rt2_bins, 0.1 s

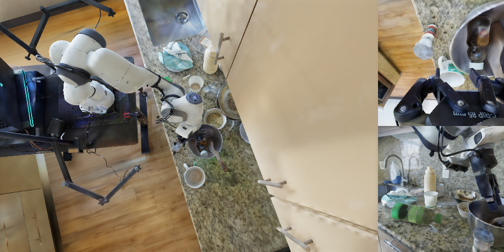R 512 -367 184, -11 -45 -89, 99 0 -13, 62. Camera 505 -485 1372, 1 18 -98, 99 -12 -1

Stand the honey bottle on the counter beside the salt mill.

0 135 124 129 140 125 130 112
